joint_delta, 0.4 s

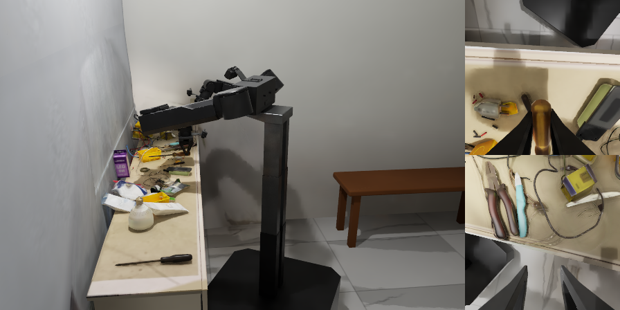R joints -45 58 32 -78 -72 36 77, 600 -396 164, 34 30 -89, 67 -74 0, 36. L joints 74 -12 -94 88 56 -69 -69, 459 -10 69, -2 -1 -100, -53 85 0, 18. Torso joints 60. Base. Camera -534 1741 787, 37 -86 -34, -92 -39 0

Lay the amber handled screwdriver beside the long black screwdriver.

R500500500500500500500499 L515499487509499508514482
